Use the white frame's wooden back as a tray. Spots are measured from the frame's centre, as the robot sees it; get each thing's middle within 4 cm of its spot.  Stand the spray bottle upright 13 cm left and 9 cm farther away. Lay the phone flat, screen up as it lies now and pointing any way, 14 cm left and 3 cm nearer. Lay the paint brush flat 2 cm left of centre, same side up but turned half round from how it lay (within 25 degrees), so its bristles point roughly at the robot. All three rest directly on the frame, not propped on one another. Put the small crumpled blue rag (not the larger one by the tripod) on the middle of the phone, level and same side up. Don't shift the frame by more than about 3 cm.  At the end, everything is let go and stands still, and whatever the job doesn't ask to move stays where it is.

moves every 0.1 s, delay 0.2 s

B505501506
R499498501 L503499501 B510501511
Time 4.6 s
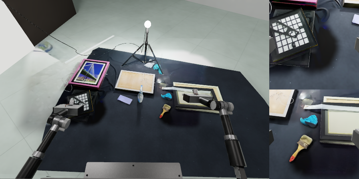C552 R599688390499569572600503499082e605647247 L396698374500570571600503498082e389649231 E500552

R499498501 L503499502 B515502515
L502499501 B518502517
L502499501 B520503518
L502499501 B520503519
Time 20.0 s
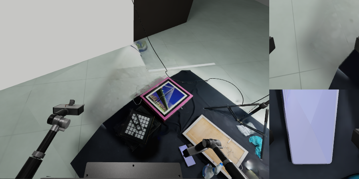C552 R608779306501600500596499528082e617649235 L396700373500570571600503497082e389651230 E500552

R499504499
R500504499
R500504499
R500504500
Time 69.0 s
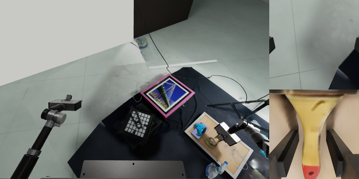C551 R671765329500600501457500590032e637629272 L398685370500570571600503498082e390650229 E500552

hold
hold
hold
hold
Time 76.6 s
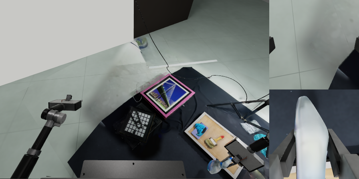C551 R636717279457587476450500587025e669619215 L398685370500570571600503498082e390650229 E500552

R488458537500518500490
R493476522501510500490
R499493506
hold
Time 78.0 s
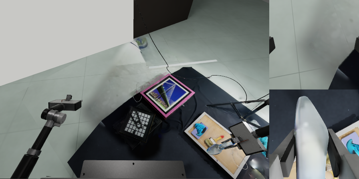C551 R635701300454589493483498598025e670618218 L398685370500570571600503498082e390650229 E500552

R554513595507546500490e462528546
R546520582504546504490e460523549
R530525568501543508490e459518551
R512528553500537509490e460512548
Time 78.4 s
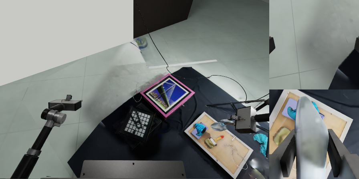C551 R661708344471590532551486585025e655630236 L398685370500570571600503498082e390650229 E500552

R497529538498529510490e465507539
R488525526498520509490e474503531
R488514518499512506490e484501519
R494505507499504503490e494500508
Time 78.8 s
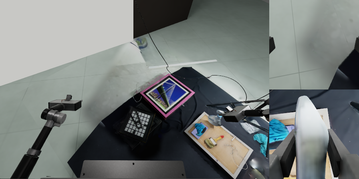C551 R666720364480588543587496549025e640635254 L398685370500570571600503498082e390650228 E500552

R498500502
hold
hold
hold
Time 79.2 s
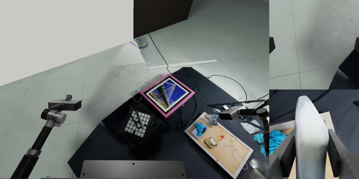C551 R663723367480587544591500542025e637635258 L398685370500570571600503498082e390650229 E500552

hold
R500504501
R500507502501500499490
R500508502
R499510500
R499507500
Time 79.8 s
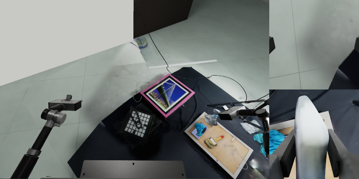C551 R664725367480587545591499542025e636635259 L398685370500570571600503498082e390650229 E500552

R500503500
R500501500500500500532
R500500500500500500532
R500500500500500500515
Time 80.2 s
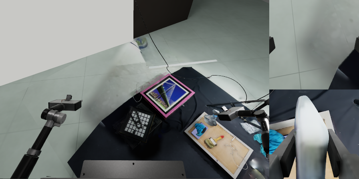C551 R664727368480587545591499542034e636635259 L398685370500570571600503498082e390650229 E500552

hold
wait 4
R505480489
R510459478
R503455475500500499525
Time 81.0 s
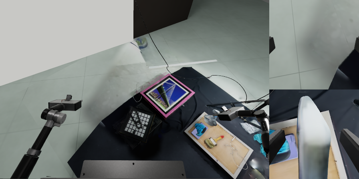C551 R664724367480587545591499542057e636635258 L398685369500570571600503498082e390650228 E500552

R494457476500500499525
R490456475500500500506
R490458476
R495475488
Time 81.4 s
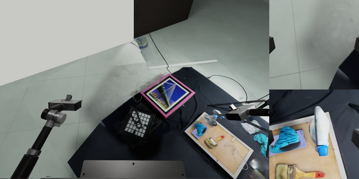C551 R663705358480587545591499542082e639638244 L398685370500570571600503498082e390650229 E500552

R500495496
hold
hold
hold
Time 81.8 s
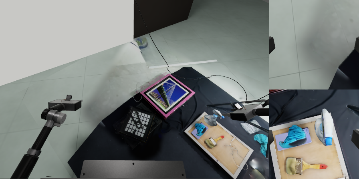C551 R661695354480587546591498542082e640639238 L398685370500570571600503498082e390650228 E500552

hold
hold
hold
hold
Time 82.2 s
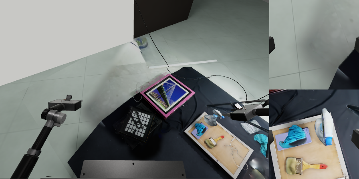C551 R661695354480587546591498542082e640639238 L398685370500570571600503498082e390650228 E500552

hold
hold
hold
hold
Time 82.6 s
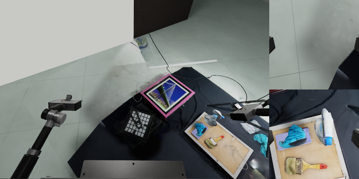C551 R661695354480587546591498542082e640639238 L398685370500570571600503498082e390650228 E500552

hold
hold
hold
hold
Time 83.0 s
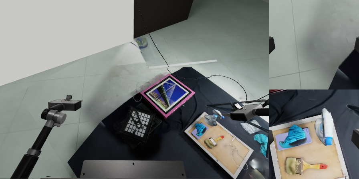C551 R661695354480587546591498542082e640639238 L398685370500570571600503498082e390650228 E500552

done
